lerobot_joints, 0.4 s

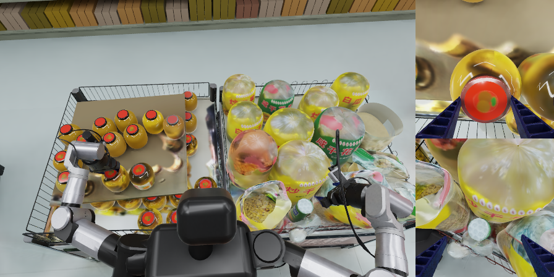R joints 79 -76 -81 -101 50 -70 35, 234 -522 405, 48 25 -84, 48 -88 1, 103. L joints -47 72 -18 -77 72 96 75, 431 446 292, 16 2 -99, 11 -99 0, 68. Camera -101 -34 1408, 53 -1 -85, -5 -100 -2
{"right_j1.pos": 78.7, "right_j2.pos": -76.2, "right_j3.pos": -81.2, "right_j4.pos": -100.9, "right_j5.pos": 50.2, "right_j6.pos": -70.1, "right_j7.pos": 35.5, "right_grip.pos": 100, "left_j1.pos": -46.8, "left_j2.pos": 71.9, "left_j3.pos": -17.6, "left_j4.pos": -76.8, "left_j5.pos": 71.7, "left_j6.pos": 96.5, "left_j7.pos": 74.7, "left_grip.pos": 66}

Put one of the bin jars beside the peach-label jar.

{"right_j1.pos": 78.7, "right_j2.pos": -76.2, "right_j3.pos": -81.2, "right_j4.pos": -100.9, "right_j5.pos": 50.2, "right_j6.pos": -70.1, "right_j7.pos": 35.5, "right_grip.pos": 100, "left_j1.pos": -47.7, "left_j2.pos": 74.1, "left_j3.pos": -22.7, "left_j4.pos": -76.9, "left_j5.pos": 75.0, "left_j6.pos": 92.8, "left_j7.pos": 73.8, "left_grip.pos": 26}
